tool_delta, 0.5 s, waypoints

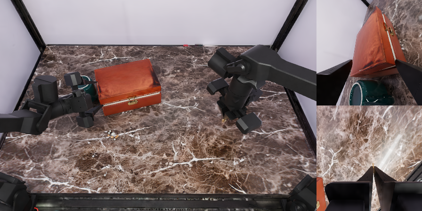R 218 591 370, 0 100 0, 44 0 -90, 0. L -216 610 477, 62 41 67, 18 76 -63, 82. Camera 721, 0 82 58, 100 0 0

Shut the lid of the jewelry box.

R500500500500500500500 L498503492501499499501
